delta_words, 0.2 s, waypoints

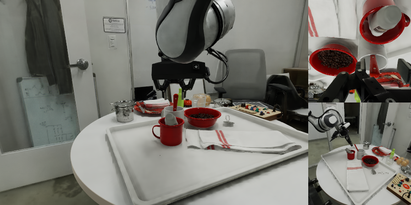R 64 135 587, 5 88 48, -100 1 10, 52. Camera 310, -1 26 97, 100 3 0

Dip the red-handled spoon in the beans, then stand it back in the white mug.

R right 9 up 30 away 17 tipnear 6 ccw 3 tipleft 1 open 1
